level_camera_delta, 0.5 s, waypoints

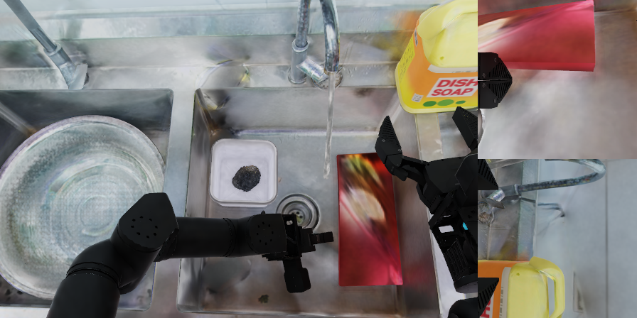R 240 619 320, -11 25 96, 99 1 11, 108. L 141 1093 200, 62 76 20, -78 63 2, 0. Camera 868, -8 93 36, 100 9 0

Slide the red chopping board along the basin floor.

L511498495499501498501
